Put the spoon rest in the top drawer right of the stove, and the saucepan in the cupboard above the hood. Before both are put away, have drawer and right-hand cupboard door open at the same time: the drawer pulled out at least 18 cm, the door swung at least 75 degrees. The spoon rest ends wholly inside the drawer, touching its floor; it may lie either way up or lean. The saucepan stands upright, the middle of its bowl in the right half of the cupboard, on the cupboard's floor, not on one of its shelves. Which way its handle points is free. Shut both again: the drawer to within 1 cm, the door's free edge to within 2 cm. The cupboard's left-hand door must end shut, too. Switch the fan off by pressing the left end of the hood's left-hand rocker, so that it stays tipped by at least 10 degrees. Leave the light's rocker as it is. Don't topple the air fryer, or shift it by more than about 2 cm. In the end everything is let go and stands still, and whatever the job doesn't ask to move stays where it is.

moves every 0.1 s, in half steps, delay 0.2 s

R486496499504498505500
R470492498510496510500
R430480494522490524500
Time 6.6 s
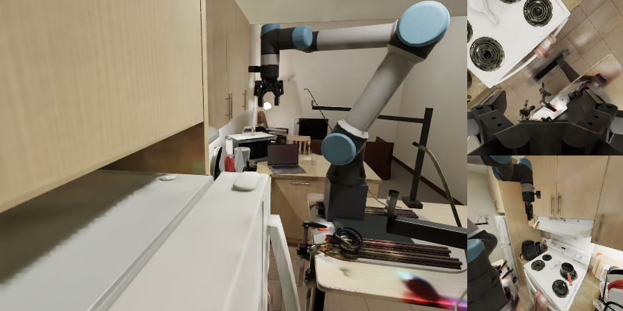C515 R534525534501600500579499561085

R395470491533486536500
R355460486545480550500
R324452481554476562500
R302446477559472568500
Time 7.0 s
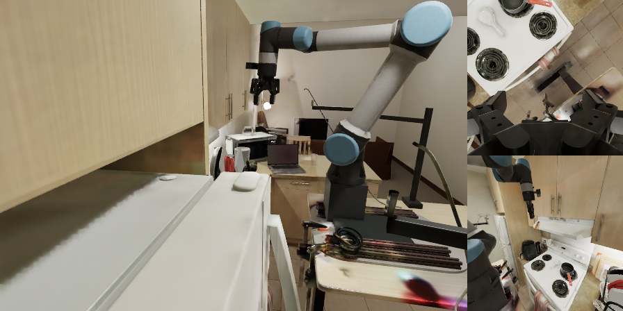C515 R527523533492599508577501564085

R291440474563470573500
R285438472565470574500
R284436471565468577500
R298440472561470572500
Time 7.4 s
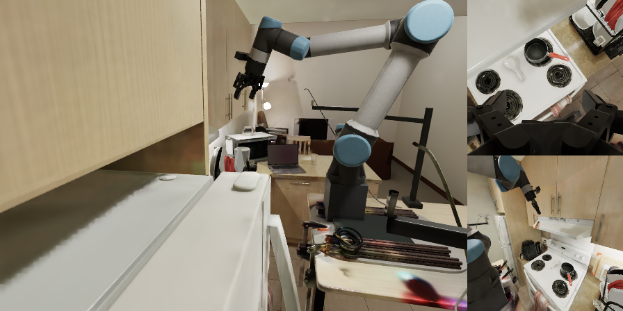C515 R504516532464589529568504573085

R312444472559472568500
R352458476547478554500
R385470481537484541500
R426484486524490528500
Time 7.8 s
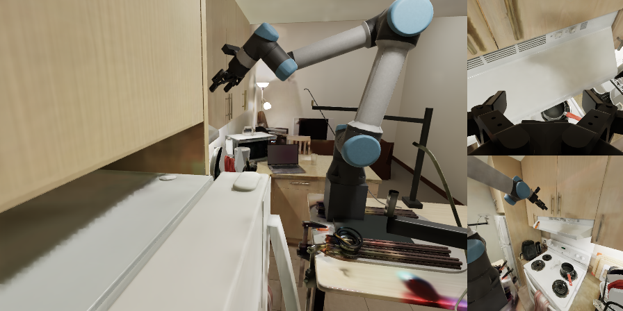C515 R479508529436563543557503582085

R457492491514494515500
R477498494507498507500
R491502496
R495504496
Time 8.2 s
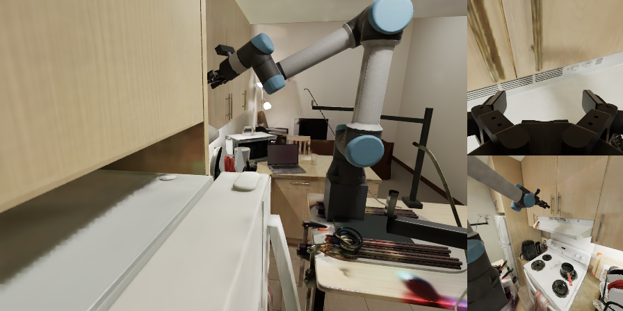C515 R468504528425548546553501585085

R497504498
R498504499
hold
hold
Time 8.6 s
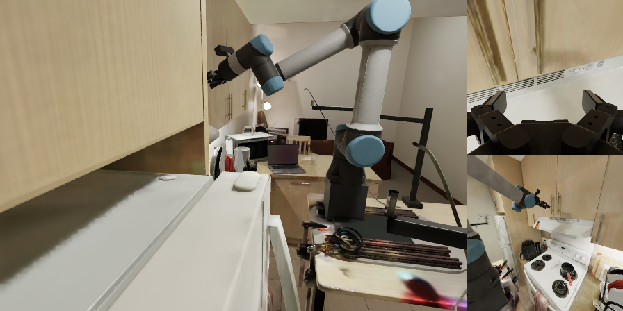C515 R467505527425547546553500585085

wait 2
R489496505498502499493
R477492511498504496493
R447482526495512494475
R419472540493518490475
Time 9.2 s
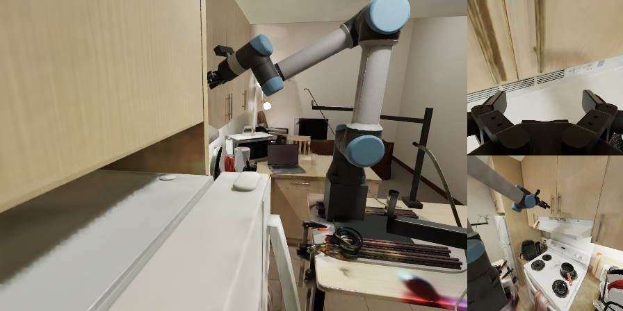C515 R467505527425547546553500585085

R394464554491524486460
R377460564489528485460
R380464566491526486467
R389470568491522489472
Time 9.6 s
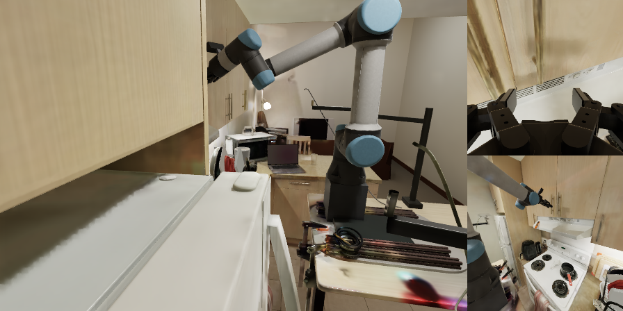C515 R458502531430551550558500581061

R410480563496514492482
R429488557496510495491
R450494545
R464498536
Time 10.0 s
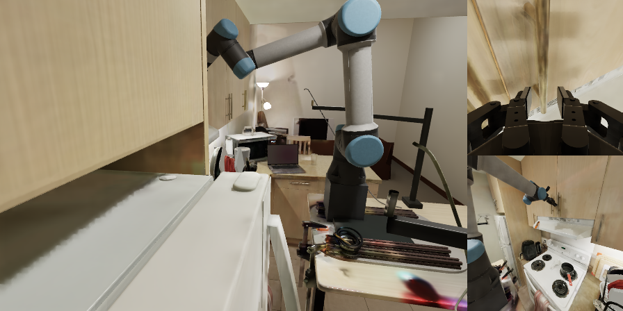C515 R443498539438557554565500576031

R484500525
R501502518
R525502513
R545502510500504500500
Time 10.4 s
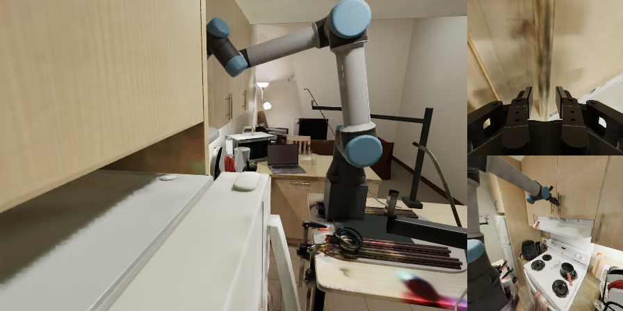C515 R440497542439557554566500575028

R573500508500506500500
R594498507500508500500
R622498512500506500500
R645498519500502500500
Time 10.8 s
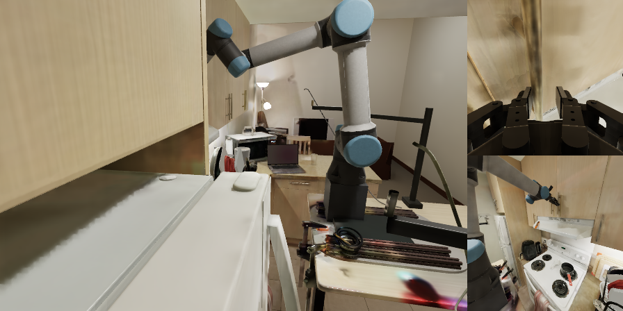C515 R444498543439558555567500574028

R665498531502492501500
R679498539502482501500
R686498551502468501500
R686498561502458501500
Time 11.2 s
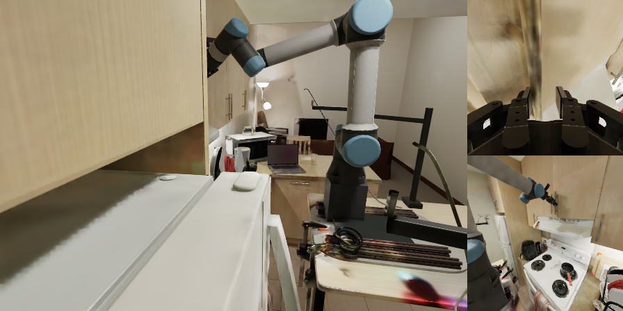C515 R459498544439558555567500574028

R680498572502450501500
R676500578502446501500
R666500588502444501500
R658500592500444503500
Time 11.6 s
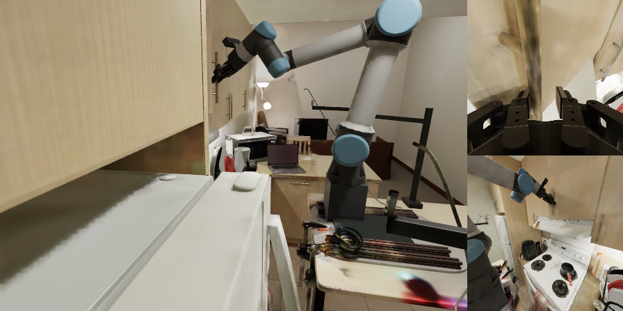C515 R481498551432558544554500584028

R646498601500444503500
R637498607500444503500
R629496616499444504500
R621494623501444506500
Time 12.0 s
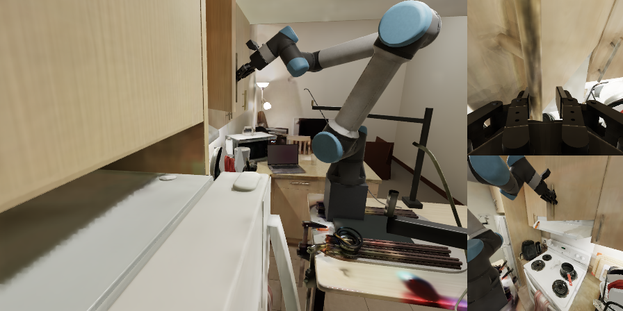C515 R500498563424559526532500595028

R613490634500442507500
R607488642500442507500
R601488657500438507500
R596490671501434506500
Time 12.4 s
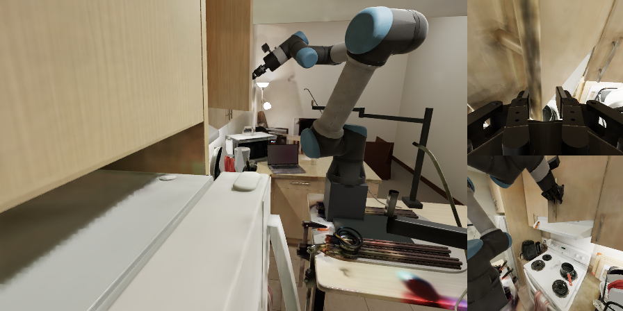C515 R514499576420560507509500600028

R583492674501434506500
R573492675499436504500
R557494646499446504500
R543496615499458504500
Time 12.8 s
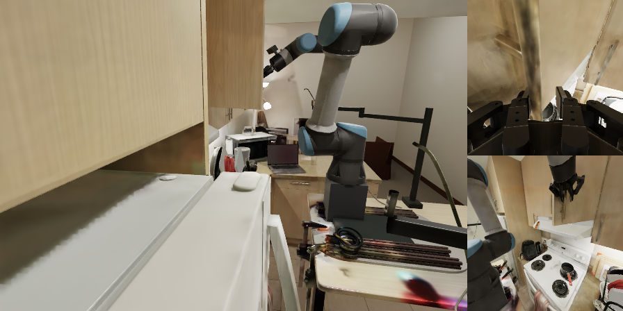C515 R524498594420559487484500599028

R529500576500474503500
R519500546500486503500
R511500525499492502500
R507500515
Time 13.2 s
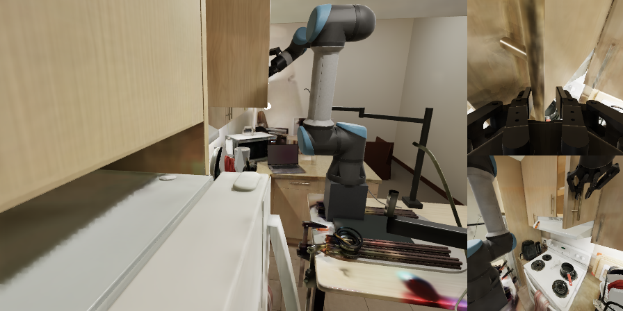C515 R529497609423558472465500594028

R504500508
R504500505
R503500502
hold
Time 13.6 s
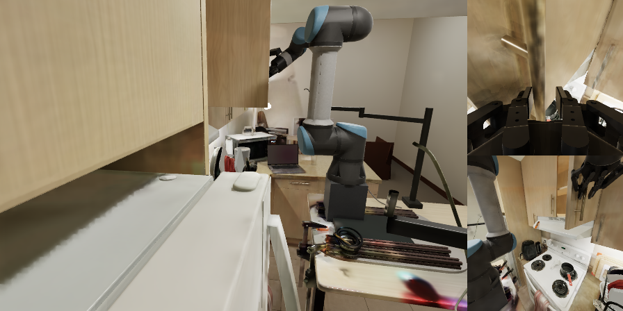C515 R530497611424557469463500593028

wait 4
R508500503
R518500506
R547500517501502498505
R574500527501502498505
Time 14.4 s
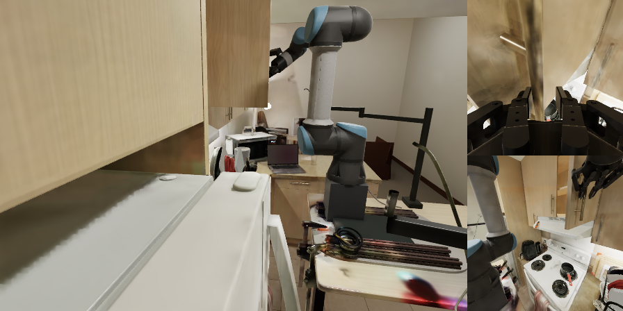C515 R531498612424557469463501593028

R595522509503510490508
R607544486503520482507
R601574442505534469500
R593600407508546459500
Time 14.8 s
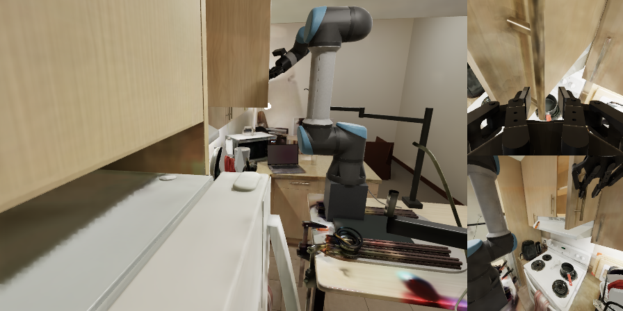C515 R538498614424558471465501594032

R575624376508554451500
R563640358509558447500
R537652351506558448500
R513660349505558452500
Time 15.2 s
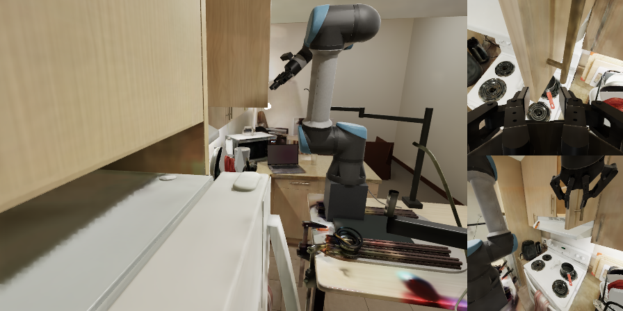C515 R549509604430570485481502598035

R480666354502554457500
R450670358499548464500
R425672362497544470493
R408672364496540475493
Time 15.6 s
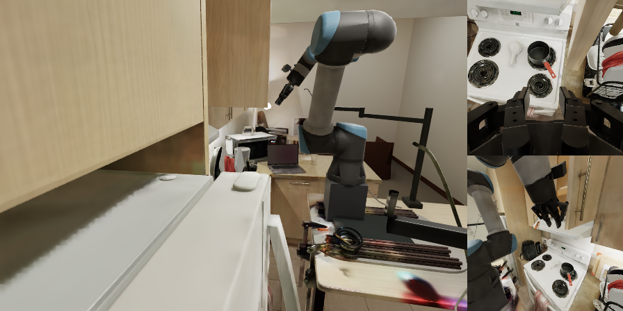C515 R552527587445584501505502600035

R398672364495538476491
R392672362495538476490
R391672364495536479495
R390672366495536479500
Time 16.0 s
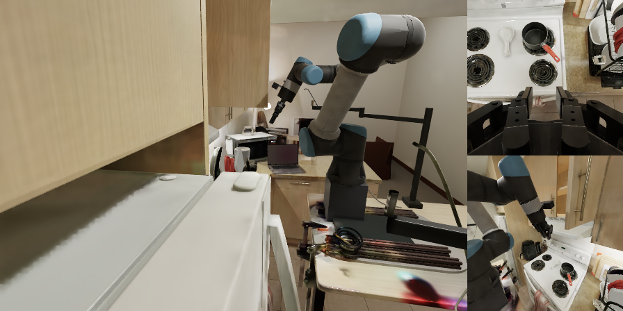C515 R542548571457590508522503597028

R393676375496536482495
R397680383496536485500
R402686399498534489495
R409690414500534490495
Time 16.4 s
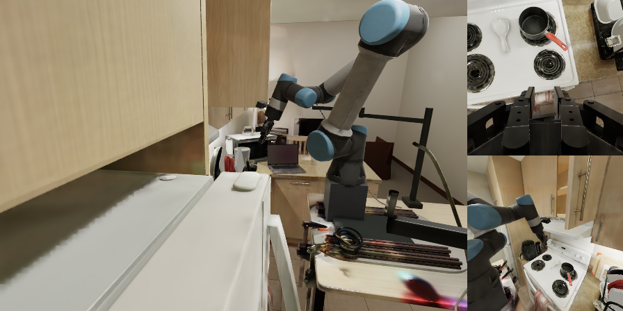C515 R528568557466593511537502593023

R416696432502532494494
R422700448504532498495
R429704468506532502494
R433708486508530506494
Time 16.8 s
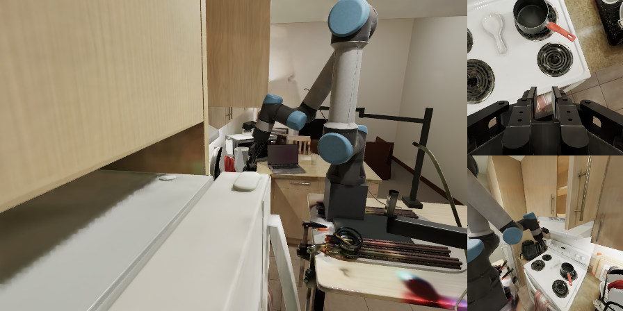C515 R516593546473595516552500585018

R439714505510530510494
R445718522512528514494
R450722535515528516493
R454726546517526517494
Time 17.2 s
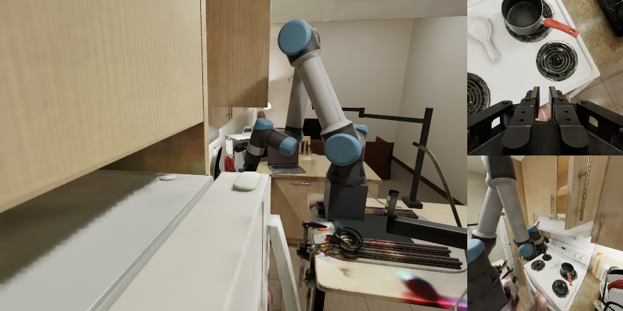C515 R507618546473593523563499578012

R461724561517526517494
R467722570517528517494
R475714586515528516494
R484708600514528515494
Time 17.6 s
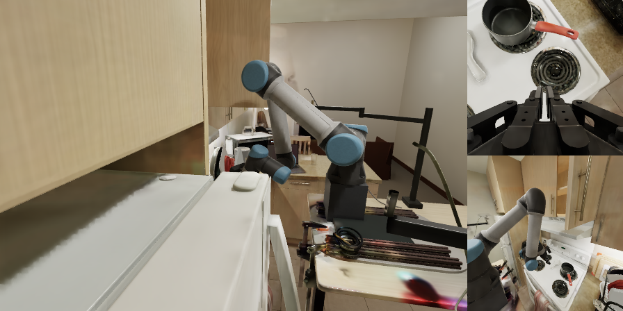C515 R502641551470590532570499571006

R496696618511530513500
R505686632510530510500
R517672651507530507500
R524662664506530505500
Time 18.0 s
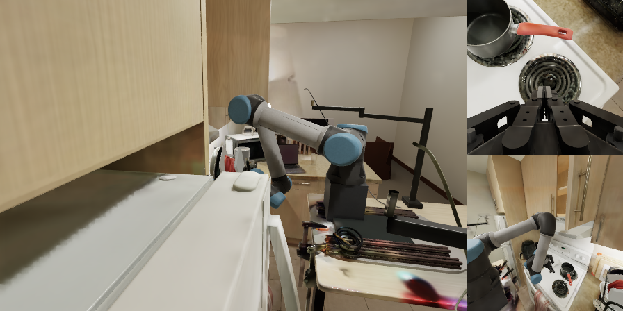C515 R499666563469586540578499562001

R533652675503530502500
R540644683502530501499
R549636691500522500499
R557630700498516499499
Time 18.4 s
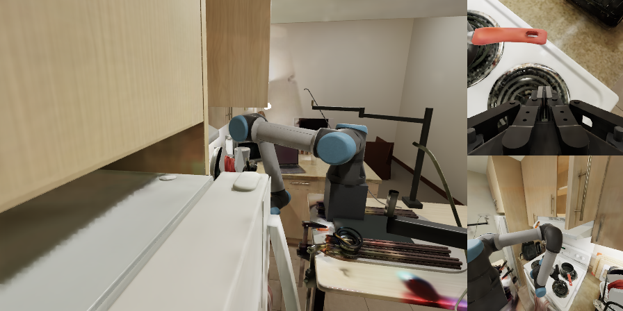C515 R501685582472584547586500552001

R568616703495502496499
R576606706494490495499
R586592701492476494499
R595582695491464496499
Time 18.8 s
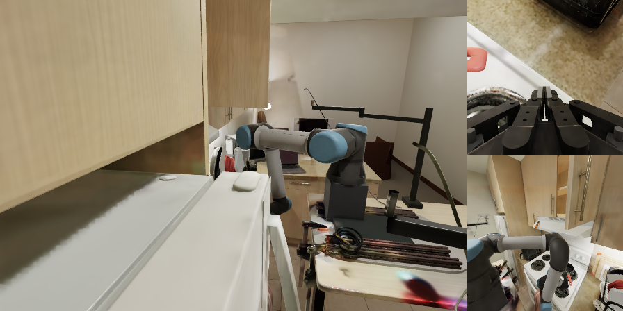C515 R507700606476584548589500545001

R609576676496452499499
R621572657499442504499
R637570622505434514499
R649570594512428521499
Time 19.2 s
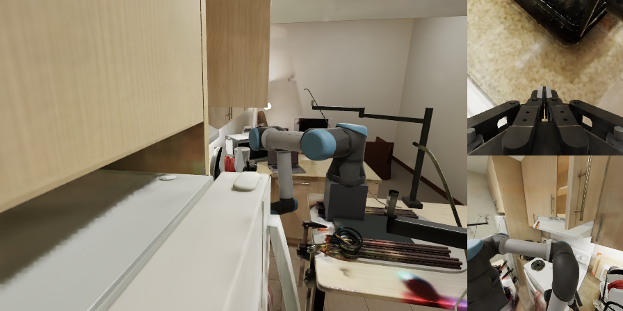C515 R518710630472586542582500557001

R659568556518424530499
R666568529523422536499
R652570509525422543499
R636572497526422549499
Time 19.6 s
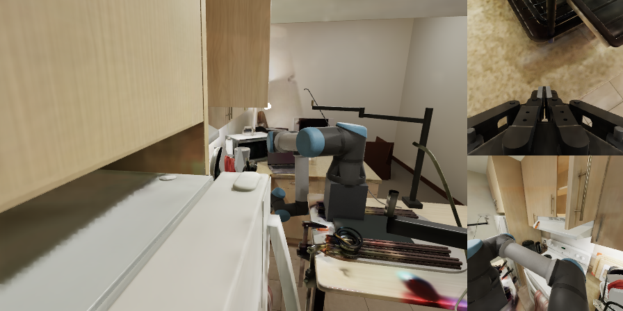C515 R535719643454582534562503578001

R582582496520428554499
R537588497515434558499
R490588500507444555499
R456586503502454551499
